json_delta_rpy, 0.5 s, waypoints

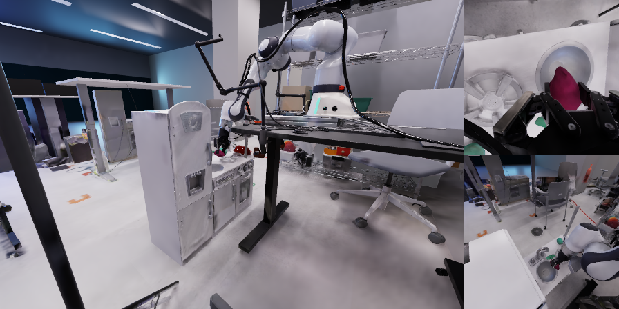R 566 139 94, 1 28 -96, 7 96 28, 48. Camera -240 977 434, 62 -73 -29, -77 -64 0

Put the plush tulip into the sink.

{"arm": {"position": {"x": -6.6, "y": 46.7, "z": -60.0}, "rotation": {"roll": 3.8, "pitch": -0.9, "yaw": 10.7}, "grip": 0.09}}
